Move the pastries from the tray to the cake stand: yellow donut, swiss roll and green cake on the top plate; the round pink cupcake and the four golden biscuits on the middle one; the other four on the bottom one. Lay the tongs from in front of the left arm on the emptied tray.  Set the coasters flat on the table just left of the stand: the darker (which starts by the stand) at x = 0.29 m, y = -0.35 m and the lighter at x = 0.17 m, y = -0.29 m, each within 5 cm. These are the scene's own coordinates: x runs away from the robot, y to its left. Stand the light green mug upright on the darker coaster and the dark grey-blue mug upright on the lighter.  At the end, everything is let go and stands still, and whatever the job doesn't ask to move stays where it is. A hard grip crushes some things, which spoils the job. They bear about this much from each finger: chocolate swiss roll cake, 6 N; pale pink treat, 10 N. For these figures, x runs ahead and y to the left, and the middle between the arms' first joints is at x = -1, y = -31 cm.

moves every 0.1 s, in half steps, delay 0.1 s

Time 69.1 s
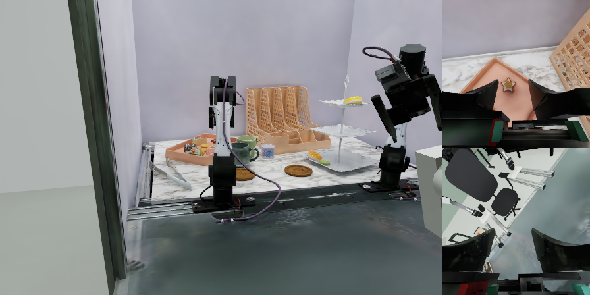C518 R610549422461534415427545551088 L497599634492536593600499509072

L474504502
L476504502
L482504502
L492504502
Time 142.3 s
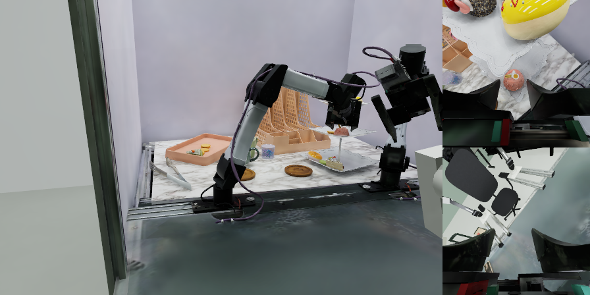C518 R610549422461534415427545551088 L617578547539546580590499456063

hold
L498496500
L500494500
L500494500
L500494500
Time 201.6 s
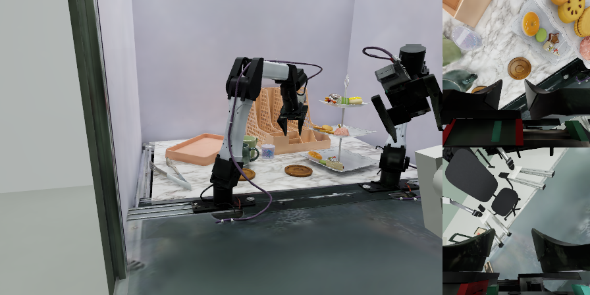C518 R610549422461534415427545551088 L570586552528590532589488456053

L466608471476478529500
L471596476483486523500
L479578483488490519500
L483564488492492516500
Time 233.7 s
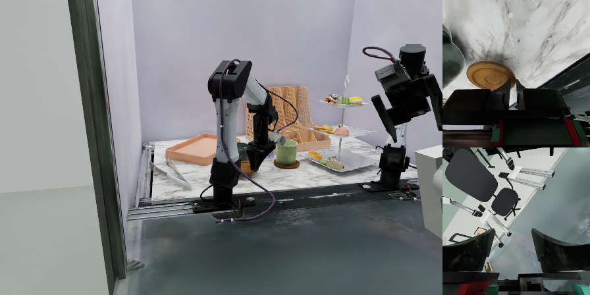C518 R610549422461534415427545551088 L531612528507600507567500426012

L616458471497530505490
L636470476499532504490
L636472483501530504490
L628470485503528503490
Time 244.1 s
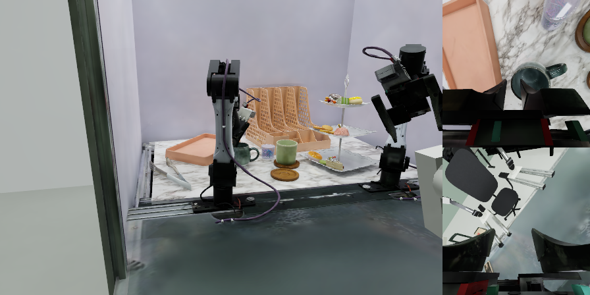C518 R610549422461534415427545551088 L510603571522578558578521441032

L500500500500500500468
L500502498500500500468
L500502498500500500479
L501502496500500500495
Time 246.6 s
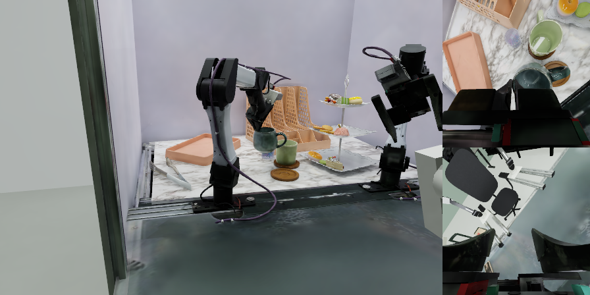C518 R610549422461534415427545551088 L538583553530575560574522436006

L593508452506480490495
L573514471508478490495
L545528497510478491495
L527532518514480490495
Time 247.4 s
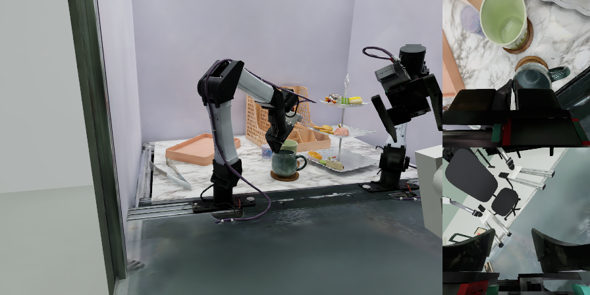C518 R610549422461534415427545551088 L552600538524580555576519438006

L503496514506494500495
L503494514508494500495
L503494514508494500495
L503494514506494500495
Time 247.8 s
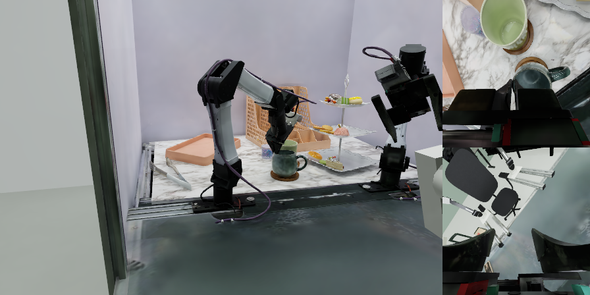C518 R610549422461534415427545551088 L552601539524580555577519439006

L503494514506494500495
L503494514506494500495
L503494512506496500495
L503496512506496500495
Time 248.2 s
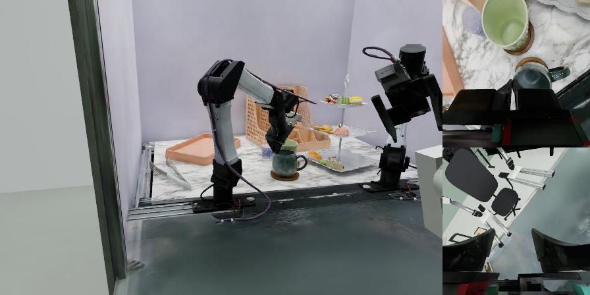C518 R610549422461534415427545551088 L552601539523579556578519440006

L502496508
L501496506
L501496504
L500496502
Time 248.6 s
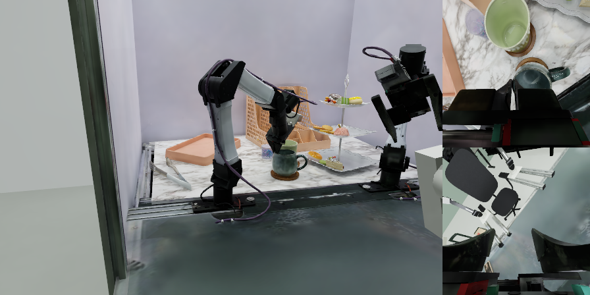C518 R610549422461534415427545551088 L552601540522578558579521442006

L500496502
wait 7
L500496502500502500527
L500496502500502500527
L500496502500502500523
hold
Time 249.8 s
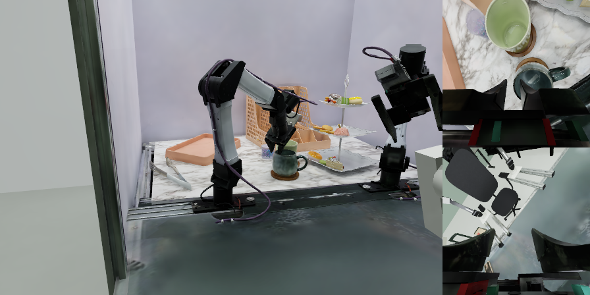C518 R610549422461534415427545551088 L552601540522578558579521442030

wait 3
L504498499
L504498499
hold
hold
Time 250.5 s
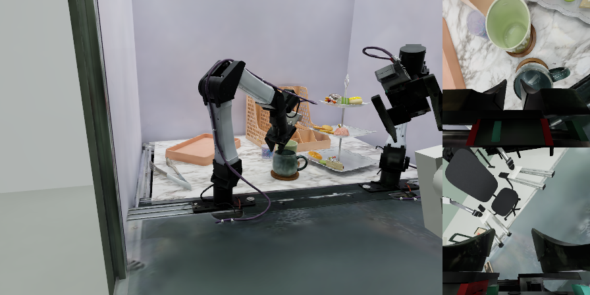C518 R610549422461534415427545551088 L552600540522578559578521442032

hold
hold
hold
hold
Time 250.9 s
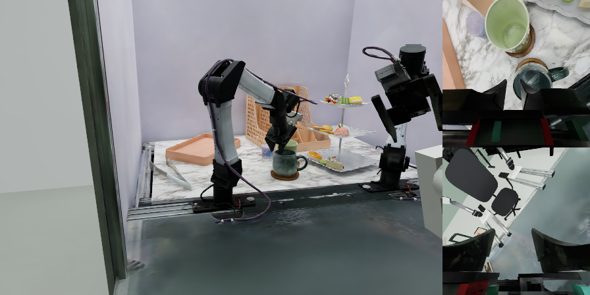C518 R610549422461534415427545551088 L553600540523578558578521441032

hold
L505456505507498494540
L511410510512498489540
L500386506511496487537
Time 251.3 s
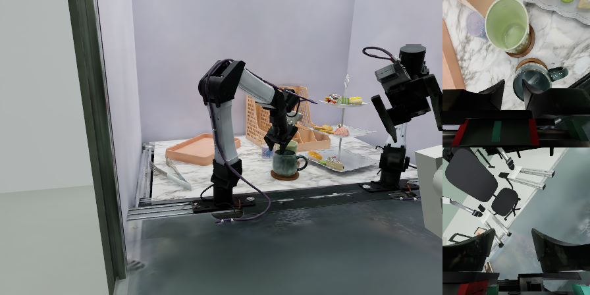C518 R610549422461534415427545551088 L553599541524578558578521441056

L484380500510494489510
L433434480501482496506
L395490466490472502500
L347528464486456501500
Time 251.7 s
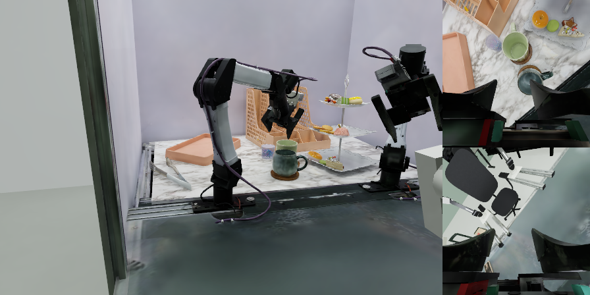C518 R610549422461534415427545551088 L555582542529571564580519443079

L318546463483442498500
L303548461482434494500
L305542462485432491500
L313542460485434489500
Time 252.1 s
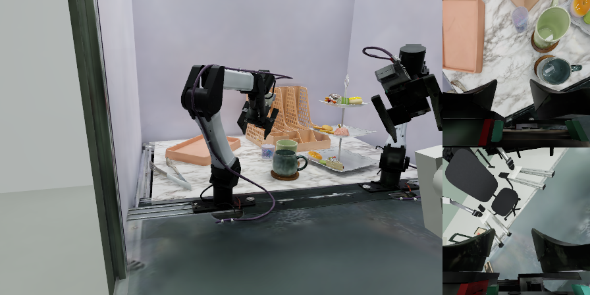C518 R610549422461534415427545551088 L527583539512573567594515468079

L318546457483436490500
L322544464481440488500
L324538472481444488500
L328538473483448488500
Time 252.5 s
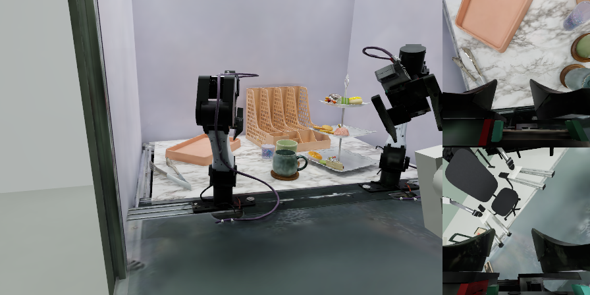C518 R610549422461534415427545551088 L495584536488575565599508508079

L334536471484452485500
L345524475490456486500
L352510483497460488500
L380522489499468488500
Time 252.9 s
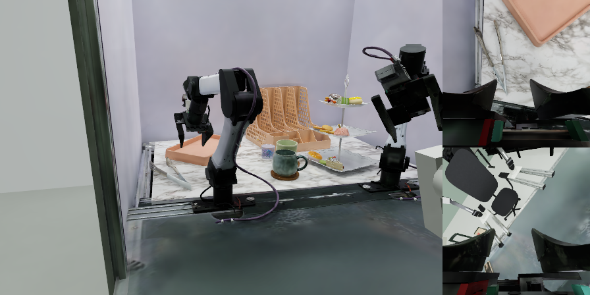C518 R610549422461534415427545551088 L467590530474583550591504541079

L404542489499472488500
L443560494500484492500
L465568500503490495500
L486560503
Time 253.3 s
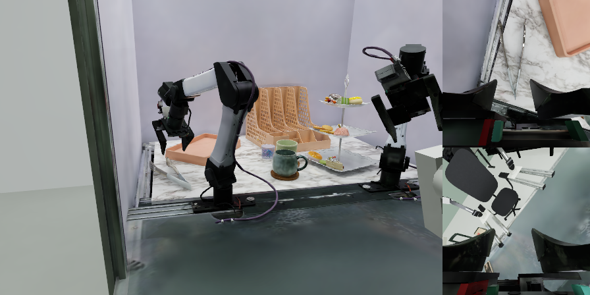C518 R610549422461534415427545551088 L452596528471585543583501556079

L498556500
L500538498
L500524500
L503520497
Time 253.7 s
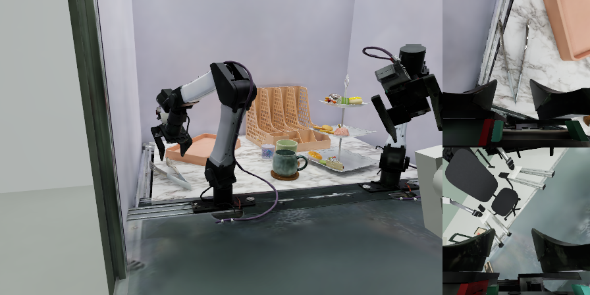C518 R610549422461534415427545551088 L451601528470585544583500556079

L506522492
L508524490
L510524489
L508520490
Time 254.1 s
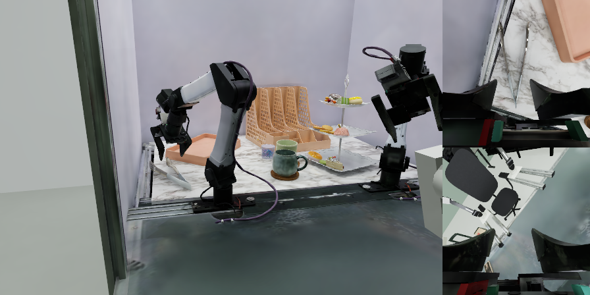C518 R610549422461534415427545551088 L450602529470584545583500556079

L505510495
hold
hold
hold
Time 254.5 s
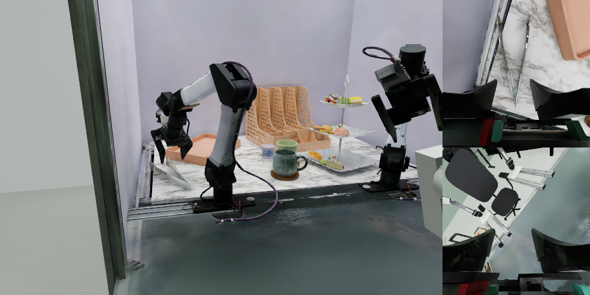C518 R610549422461534415427545551088 L451604528471585544583499556079

hold
L500514500
L500530500
L500552500
L499568502
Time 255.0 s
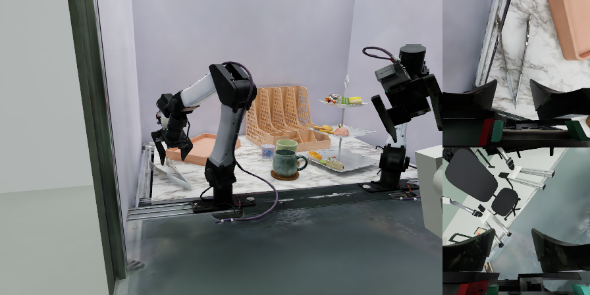C518 R610549422461534415427545551088 L451606528471585544583499556079

L496566507
L492556510
L489534515505500505500
L487520516506500507500
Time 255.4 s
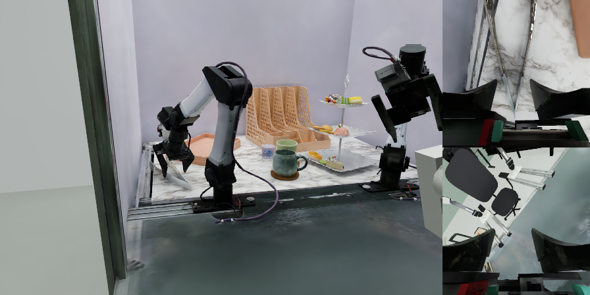C518 R610549422461534415427545551088 L453618526473587542583498556079

L489506513503500505500
L492502510
L496500507
L497500505
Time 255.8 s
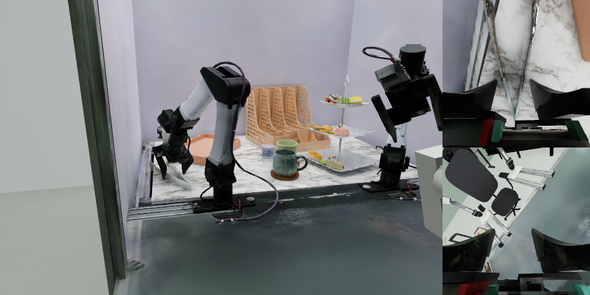C518 R610549422461534415427545551088 L452619527472585544583499556079

hold
L500500502500500500460
L500500502500500500460
L500498502500498500460
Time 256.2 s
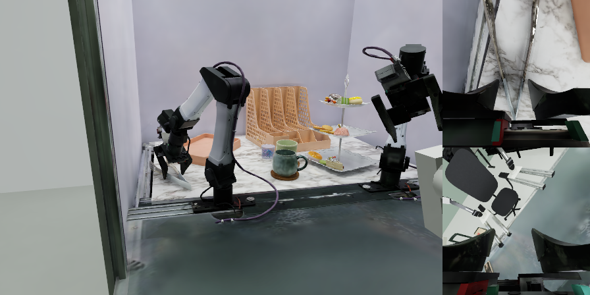C518 R610549422461534415427545551088 L451619528471585544583499556055

L500500502500498500460
L500500500500498500462
L500500500500498500473
L500500500500498500473
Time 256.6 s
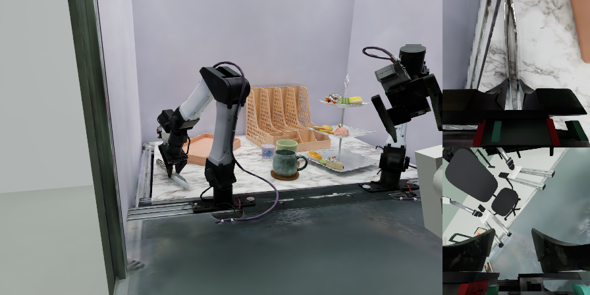C518 R610549422461534415427545551088 L451619528471585544583499556027

L500498500500498500474
hold
hold
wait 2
L489450513508500508490
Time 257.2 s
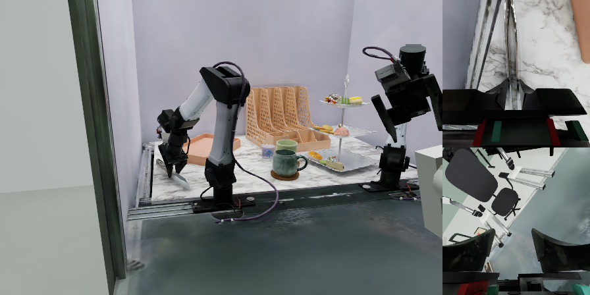C518 R610549422461534415427545551088 L451619528471585544582499557027

L477402524516500515490
L481370521514502515490
L481348523514502513490
L500370535505510505490
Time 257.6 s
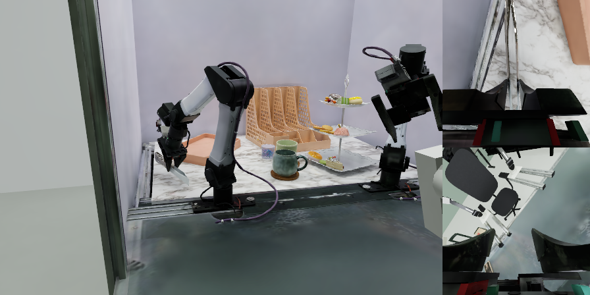C518 R610549422461534415427545551088 L449610529467582547582500558027

L525408543495518497490
L553438580490528492490
L565450612492536494490
L568466640495538497490
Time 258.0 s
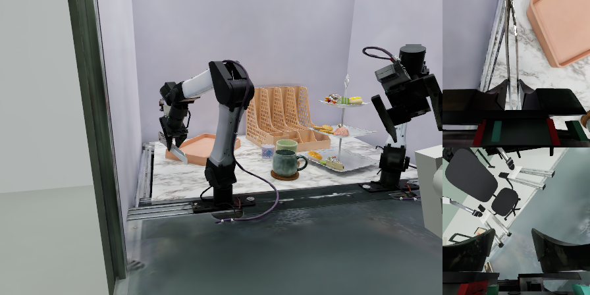C518 R610549422461534415427545551088 L452595539471581551587500549027

L564476651500538500490
L560486656502536501490
L558488659504536501490
L555486664507536502490
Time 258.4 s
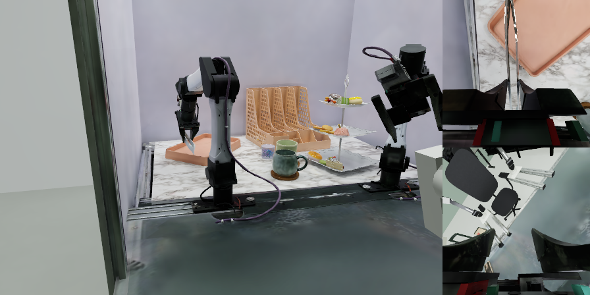C518 R610549422461534415427545551088 L464595562485584552596499529027

L556480665509536504490
L557478663507538504490
L560480656507540504490
L554486635505538505490
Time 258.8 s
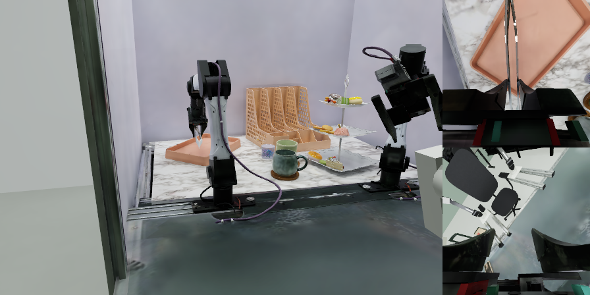C518 R610549422461534415427545551088 L472596588494583555599499513027

L550494611505536503490
L537532565498528500490
L526566531494522500490
L515580509494516500490
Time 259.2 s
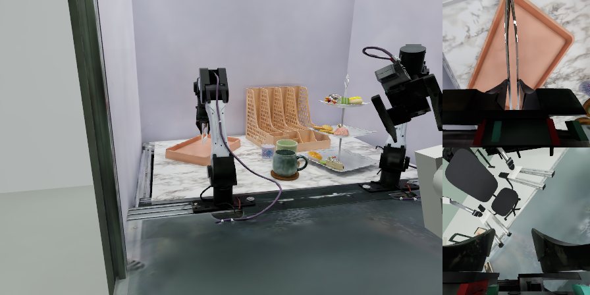C518 R610549422461534415427545551088 L479599605500583556600500500027

L508580506500512500490
L506564507502512500490
L507546511504510499490
L504520517506510500490
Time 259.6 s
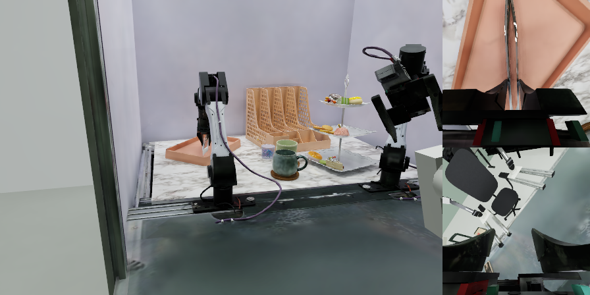C518 R610549422461534415427545551088 L480612603502587550600499498027

L504504517508510500490
L505500511506510500490
L506500509506510499490
L506502507504510499490
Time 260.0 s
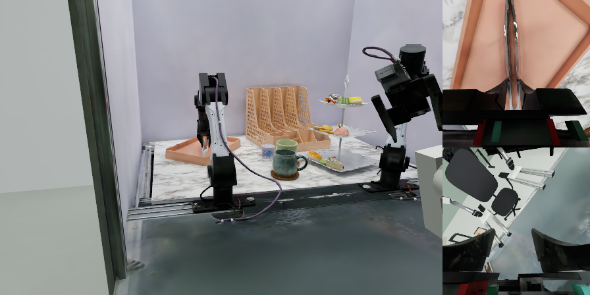C518 R610549422461534415427545551088 L480614604502586551600500497027

L506500507504510499490
L506500507504508499490
L503500505504506499490
hold
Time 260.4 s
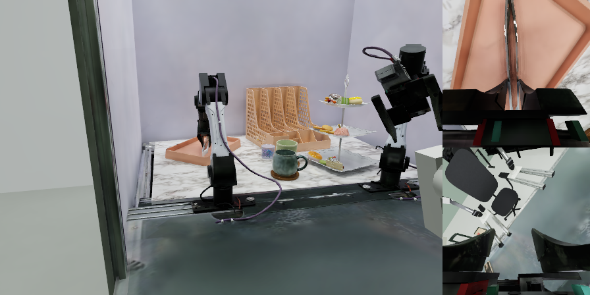C518 R610549422461534415427545551088 L480614605504585552600499494027

hold
hold
hold
hold
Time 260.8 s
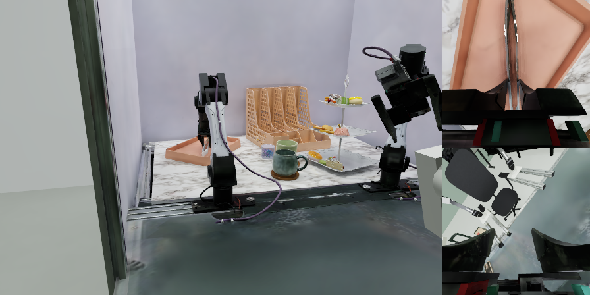C518 R610549422461534415427545551088 L481614605505585553600499492027

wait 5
L498498499500498500540
L500498498500498500540
L500498498500498500540
L500498498498498500507
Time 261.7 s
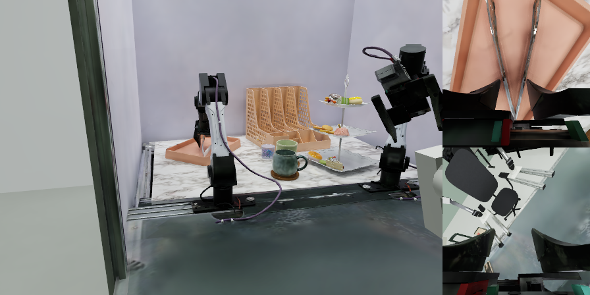C518 R610549422461534415427545551088 L481614605505585553600499492065

hold
hold
hold
hold
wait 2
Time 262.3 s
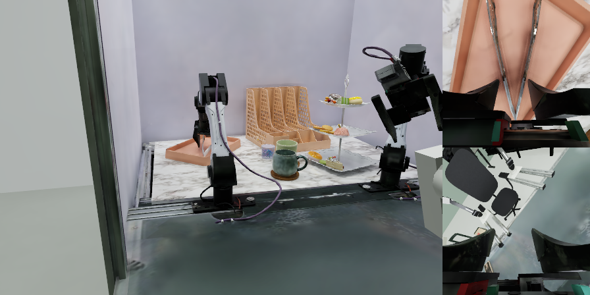C518 R610549422461534415427545551088 L481614605505585553600499493069

hold
L499496502
L499496504
L500496506
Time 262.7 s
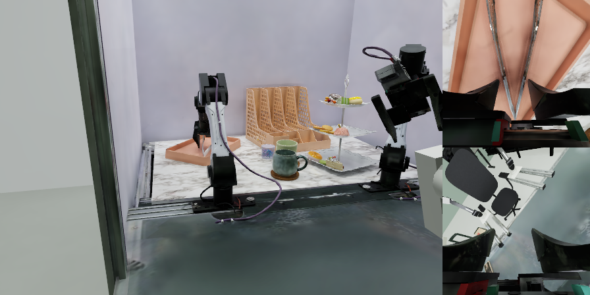C518 R610549422461534415427545551088 L481615604504586552600499493069

L500496506
L500496506
L501498504
hold
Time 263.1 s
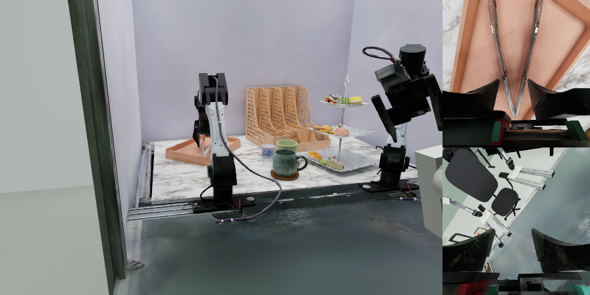C518 R610549422461534415427545551088 L481614605504585552600499493069

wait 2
L499432511513502503500
L497360519526502504500
L499340504523500502500
L502334485517500502500
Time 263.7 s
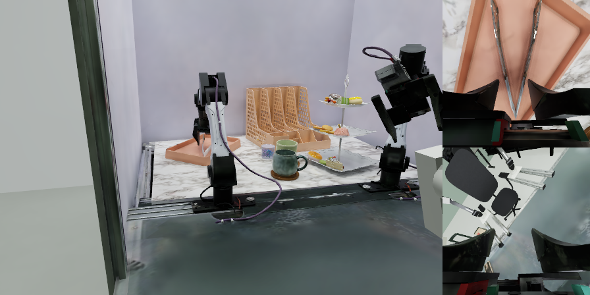C518 R610549422461534415427545551088 L480609606504584555600500493069

L508350449517498502500
L511378421515496500500
L517416385516492498500
L518438366518490498500
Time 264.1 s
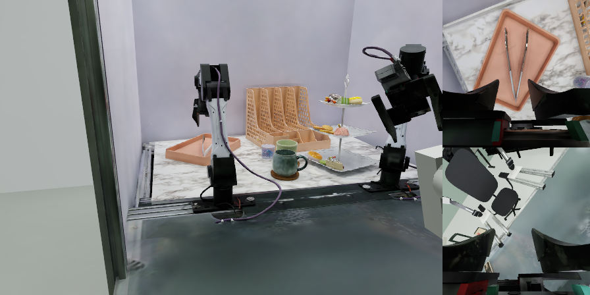C518 R610549422461534415427545551088 L481589604502578563600502494069

L517456370520488497500
L512458392524488498500
L507464422524490498500
L505478437520490497500
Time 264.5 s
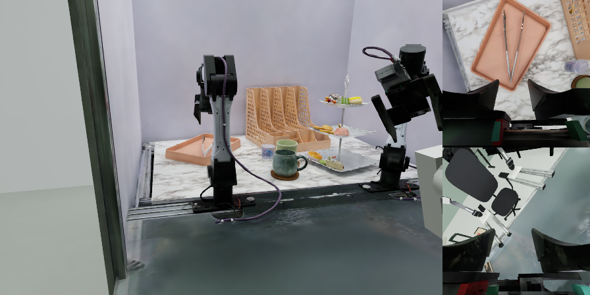C518 R610549422461534415427545551088 L484580582500574567600501499069

L503506462508492498500
L501534477499494496500
L498536492496496499500
L497534495
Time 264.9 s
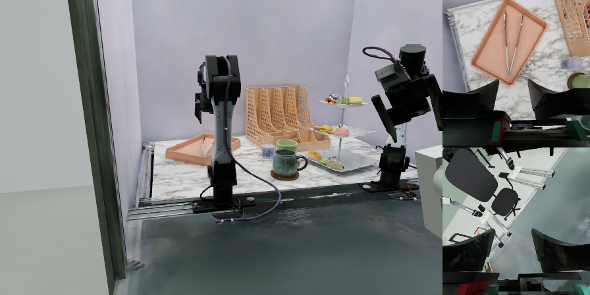C518 R610549422461534415427545551088 L486578574499570571600499502069

L498524499
L496522499
L498522499
L498522499
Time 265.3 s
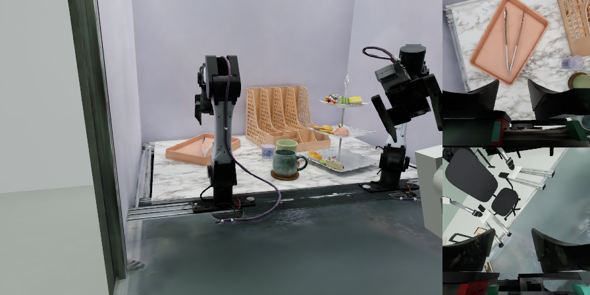C518 R610549422461534415427545551088 L486579573499570571600499503069

L498520499
L498510500
hold
hold
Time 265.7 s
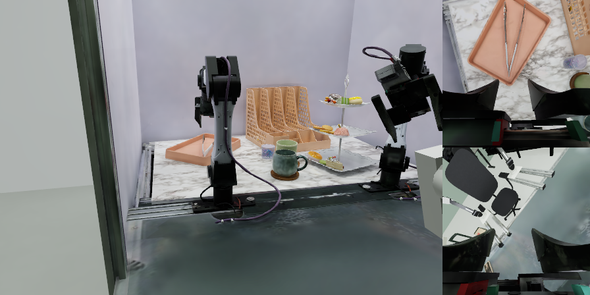C518 R610549422461534415427545551088 L485581573498571571600499503069

hold
hold
hold
hold
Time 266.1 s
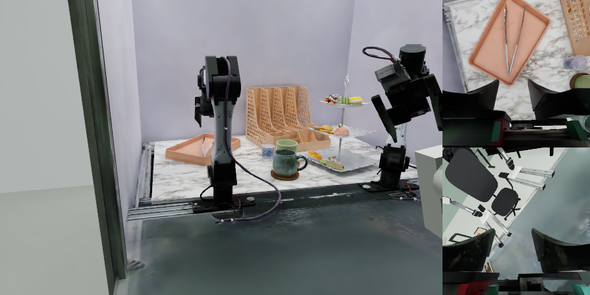C518 R610549422461534415427545551088 L485581573498570571600499503069

hold
hold
hold
hold
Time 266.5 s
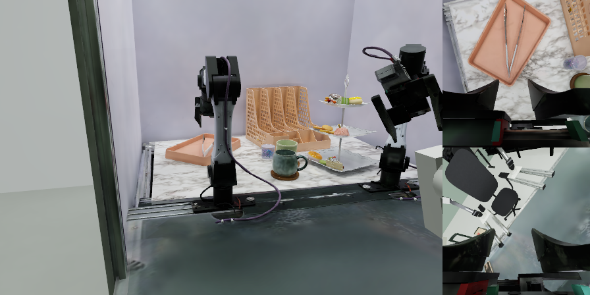C518 R610549422461534415427545551088 L485581573498571571600499503069

hold
hold
hold
hold
